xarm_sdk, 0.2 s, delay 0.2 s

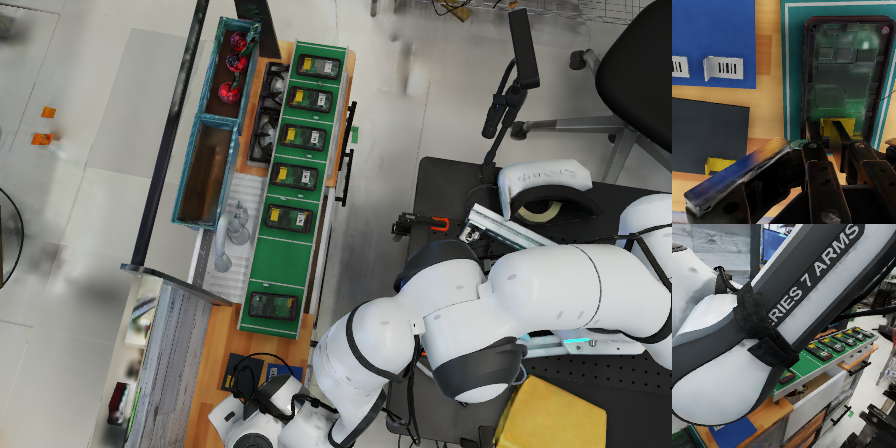R 618 379 38, 17 2 -98, -13 99 0, 14. Camera 455 201 1291, 5 -24 -97, -98 -19 0
arm.set_servo_cartesian([618.0, 378.8, 37.8, -179.9, 10.0, -172.7])
arm.set_gripper_position(136)

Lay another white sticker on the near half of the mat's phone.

arm.set_servo_cartesian([616.9, 378.4, 46.4, -179.9, 10.0, -172.3])
arm.set_gripper_position(140)
